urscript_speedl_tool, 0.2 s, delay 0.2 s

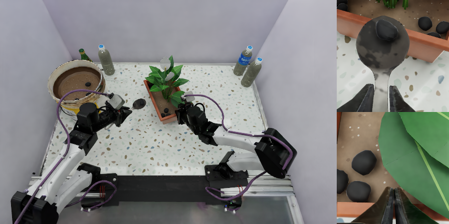R 62 830 496, -45 34 83, 89 13 43, 0. L -154 743 445, 69 23 69, 70 5 -71, 11. Camera 951, 2 86 51, 100 -2 0

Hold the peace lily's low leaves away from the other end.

speedl(in_tool([0.000, 0.000, 0.000, 0.00, 0.00, 0.00]), a=5) # right
rq_move(255) # right
speedl(in_tool([-0.041, 0.011, 0.114, -0.21, -0.20, 0.27]), a=5) # left
rq_move(255) # left
